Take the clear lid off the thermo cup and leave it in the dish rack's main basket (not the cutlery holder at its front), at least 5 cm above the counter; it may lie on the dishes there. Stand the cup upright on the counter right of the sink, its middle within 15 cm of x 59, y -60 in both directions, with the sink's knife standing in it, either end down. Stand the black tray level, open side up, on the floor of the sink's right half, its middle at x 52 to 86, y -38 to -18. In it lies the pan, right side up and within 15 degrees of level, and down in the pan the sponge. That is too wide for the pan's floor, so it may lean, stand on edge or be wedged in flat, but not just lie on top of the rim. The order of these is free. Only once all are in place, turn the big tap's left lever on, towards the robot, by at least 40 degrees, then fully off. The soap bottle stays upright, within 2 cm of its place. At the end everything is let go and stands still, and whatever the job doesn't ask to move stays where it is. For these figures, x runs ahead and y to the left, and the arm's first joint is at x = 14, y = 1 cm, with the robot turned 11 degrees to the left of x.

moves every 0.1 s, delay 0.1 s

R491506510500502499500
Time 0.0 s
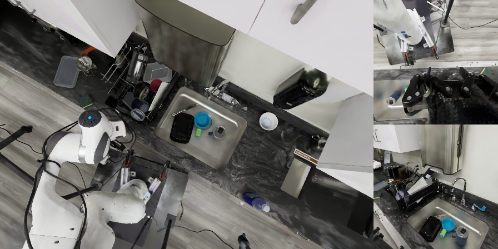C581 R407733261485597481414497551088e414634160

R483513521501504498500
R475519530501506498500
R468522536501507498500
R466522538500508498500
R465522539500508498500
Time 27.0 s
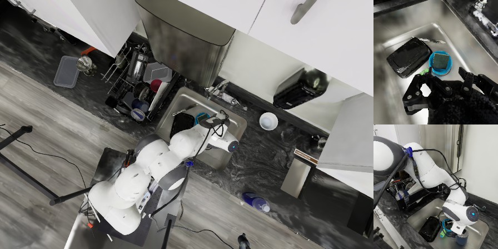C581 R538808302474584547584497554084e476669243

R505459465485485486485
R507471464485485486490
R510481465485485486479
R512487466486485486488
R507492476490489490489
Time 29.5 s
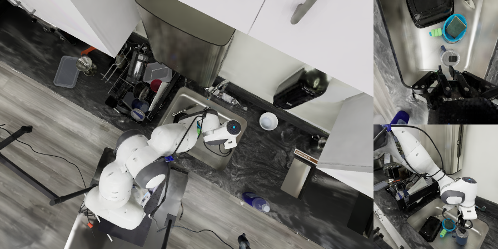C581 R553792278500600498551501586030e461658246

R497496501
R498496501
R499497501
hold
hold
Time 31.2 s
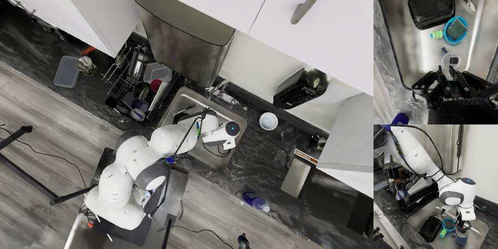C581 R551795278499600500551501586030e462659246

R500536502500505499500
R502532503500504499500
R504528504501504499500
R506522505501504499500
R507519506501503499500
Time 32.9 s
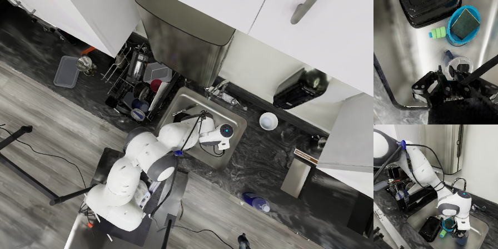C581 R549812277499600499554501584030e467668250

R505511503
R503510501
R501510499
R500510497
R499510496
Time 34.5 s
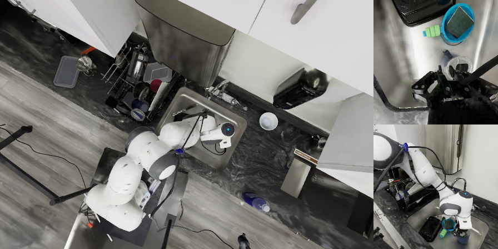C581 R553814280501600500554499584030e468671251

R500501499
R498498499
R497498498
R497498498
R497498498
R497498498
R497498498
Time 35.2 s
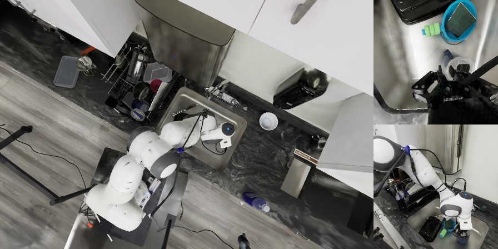C581 R553815281501600500554499584030e469673252

R497498498
R497498498
R498498498
R498498498
R498498498
R498498498
R498498498
R498498499
R498498499
R498498499
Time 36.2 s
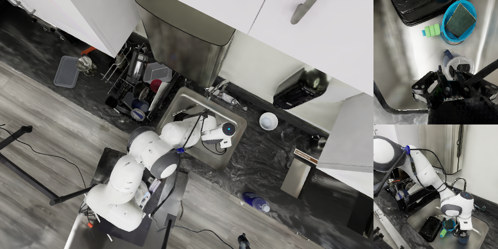C581 R553815281500600500555500583030e469673252

R498498499
R499498499
R499498500
R499498500
R499498500
R499498500
R499498500
R499498500
R499498500500501500470
R499498500500501500470
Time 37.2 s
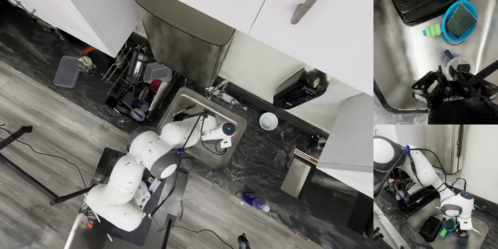C581 R553815280499600499555501583027e469673252

R500499500500500500472
R501499500500500500481
R501499500500500500489
R502499500500500499489
R502499500500500499490
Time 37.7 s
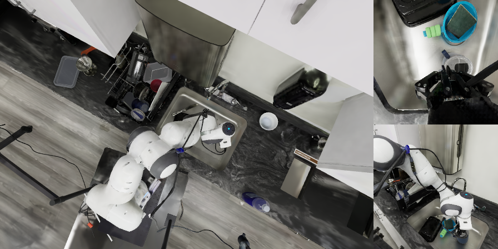C581 R552815280499600499555501583010e468672252

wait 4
R502484500
R501469501
R500456501
R496449501
R494461501
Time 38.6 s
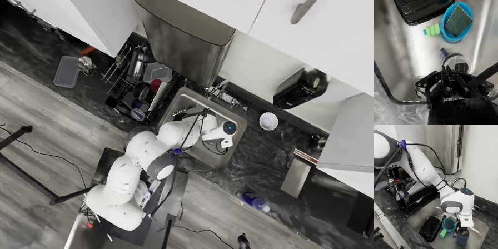C581 R554807280501600498555501583010e466669251

R493476501
R494491500
R495500500
R498502501
R500501502
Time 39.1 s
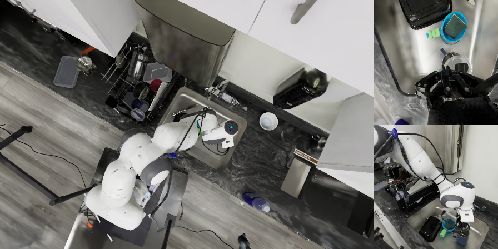C581 R552799280500600499556501583010e464662248

R502500503
R503500503
R503500502
R503500502
R503500502
R503500502
R503500502
R502500502
R502501501
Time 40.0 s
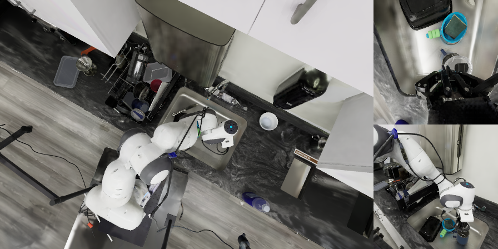C581 R552799280500600499555500583010e463662248

R501502500
R501502500
R501502500
R501502500
R501502500
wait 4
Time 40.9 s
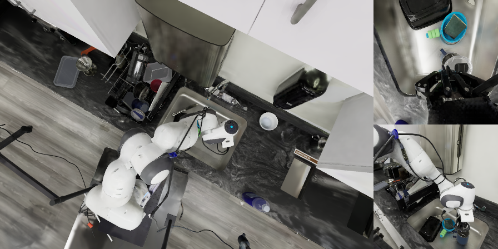C581 R553799280500600499556501583010e463662249

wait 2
R484484507500499500490
R467468514500498500490
R451453521501497501490
R438442523501497501490
R447453512
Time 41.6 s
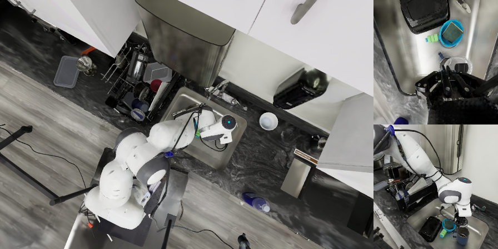C581 R548794286501600499554501584010e459659248

R445453507501498501490
R444453504
R439449506500498501490
R433444511501497501490
R430442513501497502490
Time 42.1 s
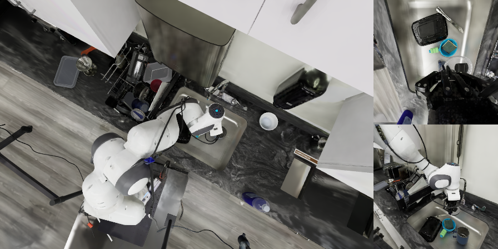C581 R531777295501600498551501586010e447646241

R429442513502497502490
R430444512502497502490
R431445511502497503490
R432446511502497503490
R433447511502497503490
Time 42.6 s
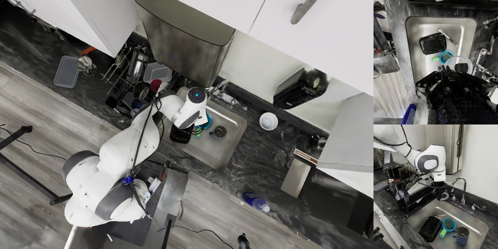C581 R510756304502600497547501588010e437635227

R434448512503497503490
R433449513502497503490
R433451514502497503490
R435451516502497502490
R439455519501497502490
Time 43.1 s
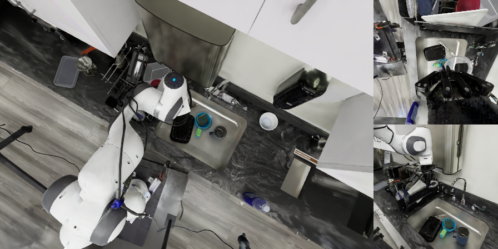C581 R486734312501600499543501590010e433629213

R442459521501497502490
R448469522500497502490
R453476523
R463485518
R464490521
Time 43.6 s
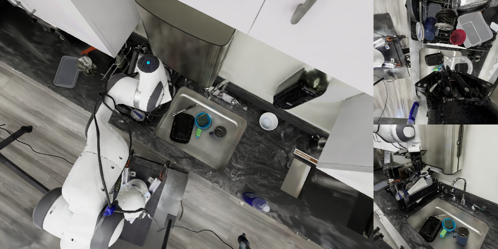C581 R470722320501600500541500591010e432628209

R463494524
R469498522
R465501526
R462503530
R467503525
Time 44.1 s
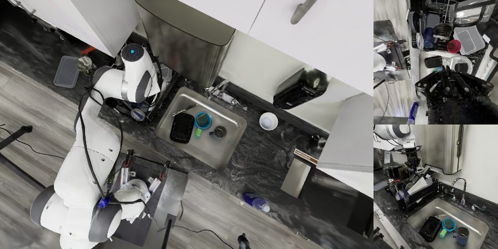C581 R460718327502600500540499591010e429629213

R465505528
R463506530
R466514530
R470523529
R482536523
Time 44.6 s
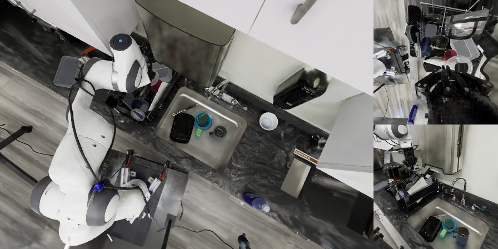C581 R450720337502600500540500592010e426631220

R491545519
R496540516
R500542513502499502490
R502544511503499503490
R500538508503498503490
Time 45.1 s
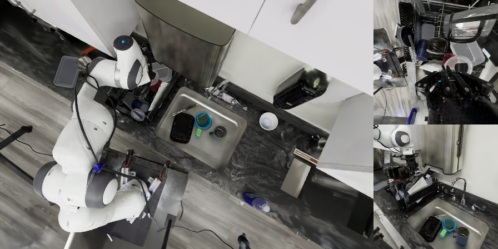C581 R449734342503600498541501591010e424635230

R499539504502498504490
R497536502502498504490
R496533501502498504490
R495525500503498503490
R495522499503498503490
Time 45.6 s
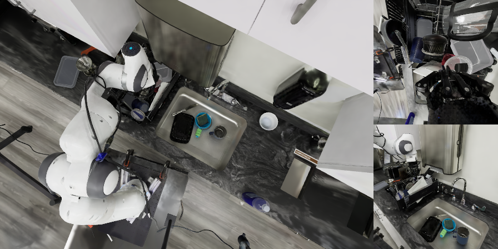C581 R451745343503600497541502591010e423637235

R494519499503498504490
R494518498503498504490
R494517499503498504490
R494517499503498503490
R493517498502498503490
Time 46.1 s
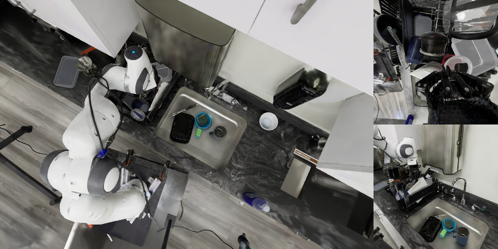C581 R452751343503600498541501591009e423638237

R494517498502499503490
R494516497502499503490
R495514497502499504490
R495511497502499503490
R495508497502499503490
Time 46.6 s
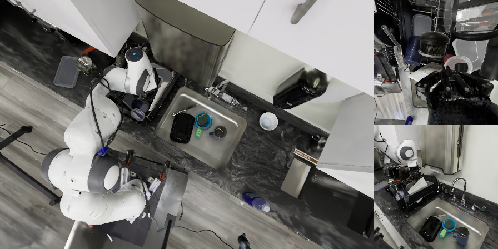C581 R452754343503600498541501591009e423639238

R495507497502498503490
R495507497502498503490
R495507497502498503490
R495506498502499503490
R496503498
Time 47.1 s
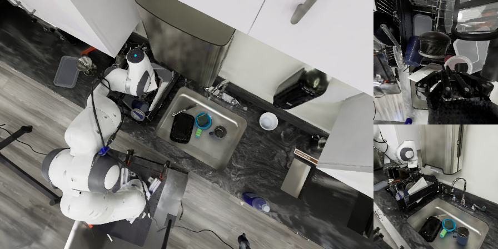C581 R451755343501600499540501592009e423639238

R498503498
R499503498
R499502498
R499502498
R499502499
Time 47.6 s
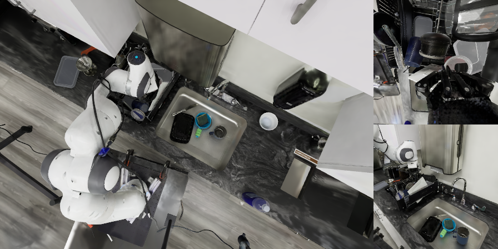C581 R451755343499600500540500592009e423639237

hold
hold
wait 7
R499501500500500499514
R499500500500500499514
R499499500500500499514
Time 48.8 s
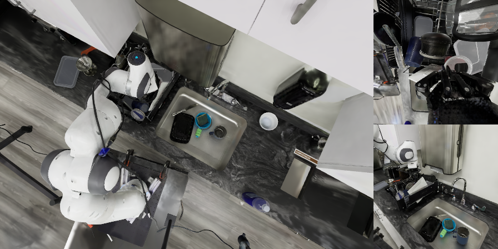C581 R451755342499600500540500592013e423639237

R499498501500500499507
R500485501
R500470501
R500456501
R500443500
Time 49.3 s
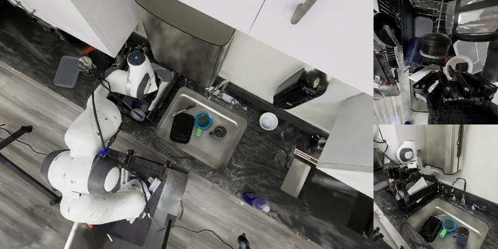C581 R450754342499600501540500592024e423638236

R501450499
R503462498
R504477498497501498500
R505486498497502497500
R504490500497501498500
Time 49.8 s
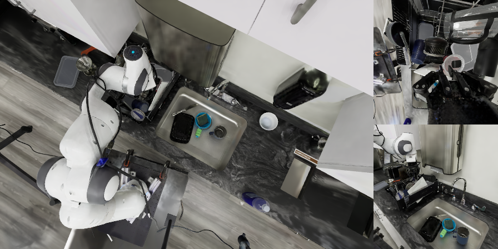C581 R450742342499600501539500592024e424635231

R503493501
R502496501
R501499501
R501501501
R500502501
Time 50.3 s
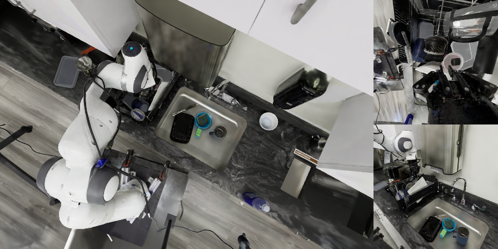C581 R450740342500600499540501592024e424635231

R500503501
R500502501
R500502502
hold
hold
hold
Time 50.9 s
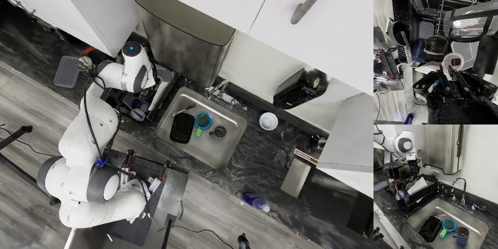C581 R451740342500600499540501592024e424635231

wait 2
R498480494
R497460488
R506456477
R516458467
R517471467
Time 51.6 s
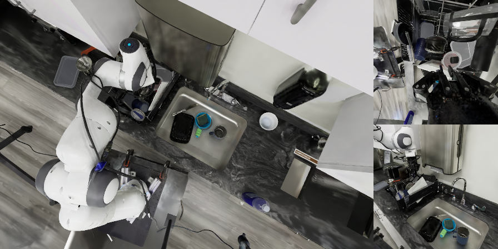C581 R452731340501600499539501592024e425634228

R522487463
R525500461
R529506458
R533510459501497501500
R534512461502496501500
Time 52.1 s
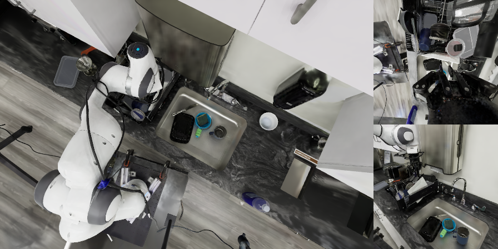C581 R464728330501600497541502591024e429631220

R532513464503495501500
R531517467503493501500
R531520470503492501500
R530521473503492501500
R531524476503491501500
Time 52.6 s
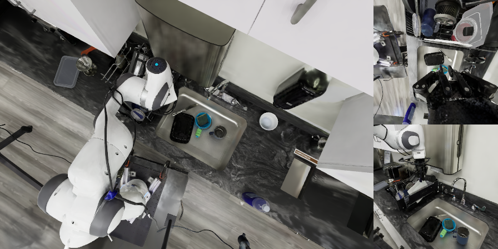C581 R476734320500600497537503593024e431630217

R531527478503490501500
R531529481503489501500
R531533483503489501500
R531535486503489501500
R531536487503489501500
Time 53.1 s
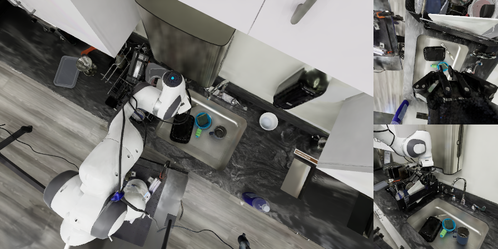C581 R491744312501600497525503597024e434631218

R532536487503489501500
R532536487503489501500
R533536487503489501500
R533536487502489501500
R534536487502490501500
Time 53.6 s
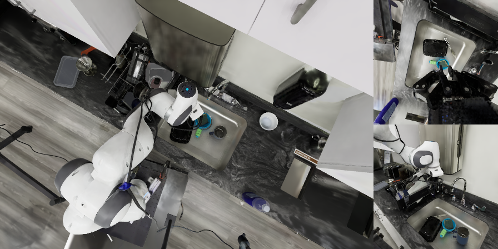C581 R504756306501600497513502599024e437634226

R534535488502490501500
R536534491503489501500
R537533494503489501500
R538533496503489500500
R538534498502489500500
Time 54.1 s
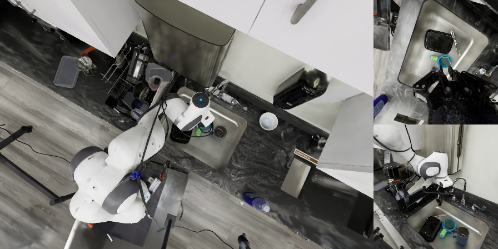C581 R517768300500600498500502600024e442639234

R539535499502489500500
R539535500502489500500
R540535501503489501506
R541535502503489501506
R542534503503489501500
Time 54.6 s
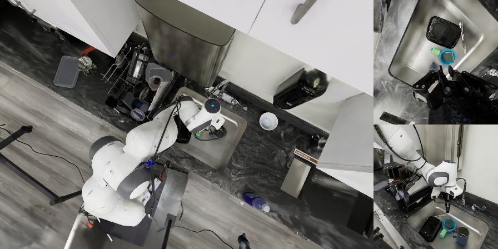C581 R530779297500600497487503599030e450647241

R543534504503489500500
R543535505503489500500
R540533506503489500500
R531526506503492500500
R527523507503493500505
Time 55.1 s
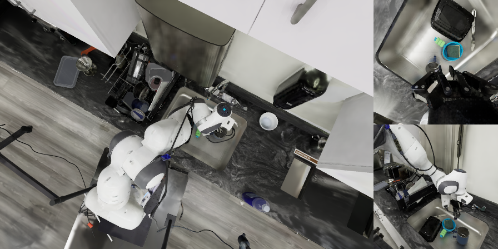C581 R543789296500600497476503597030e459657246

R523519507503494501505
R520517507504494501500
R518515505504495501500
R515513504503496501500
R512511504503497501500
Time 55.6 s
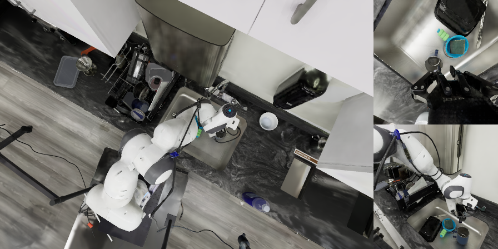C581 R552796296501600497469503595035e465664248

R510510504503497501500
R508509504503497502500
R508509503503497502500
R508508502503498502500
R505507502503498502500
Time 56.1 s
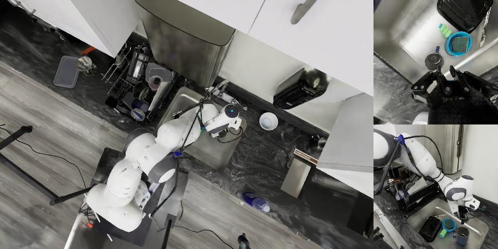C581 R555798297502600497466504594035e468667249

R503505502503499502500
R500503503503499502500
R499502503503499502500
R499502502503499502500
R499502502503500503500
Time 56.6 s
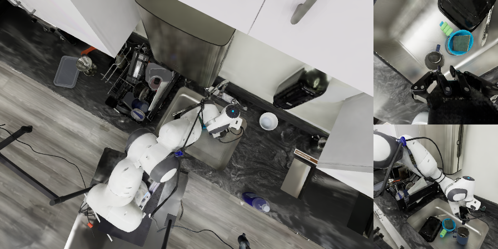C581 R556799297502600497465503594035e469668249

R499502501503500502500
R500501500
hold
hold
R499499501
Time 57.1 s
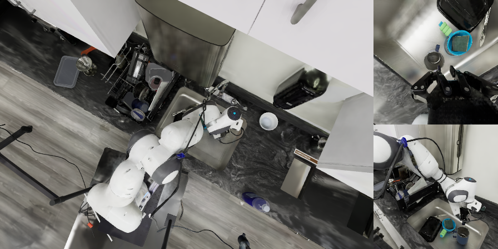C581 R556800297500600500465500594035e470669248

hold
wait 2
R498514501
R497527502
R496536503
R499541502
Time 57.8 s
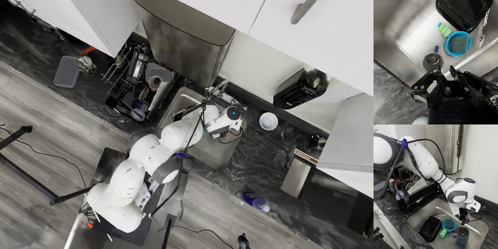C581 R554802298499600500465500594035e471670248

R503538502
R506532502
R507522502
R507517502
R506514503
